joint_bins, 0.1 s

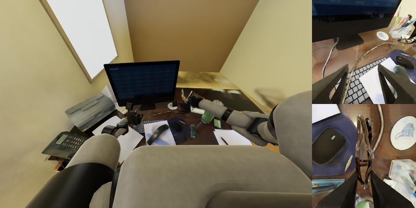R joints -27 40 -44 -100 -28 43 -63, 532 -175 99, 14 9 -99, 98 -15 12, 25. L joints 36 46 12 -143 43 32 -6, 453 176 164, 79 -42 -45, -37 -91 21, 57. Torso joints 704. Base. Camera 62 60 678, 70 -1 -72, -1 -100 1

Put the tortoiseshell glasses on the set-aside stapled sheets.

127 131 127 123 129 131 127 24 128 128 128 128 128 128 128 166 128 128 128 128
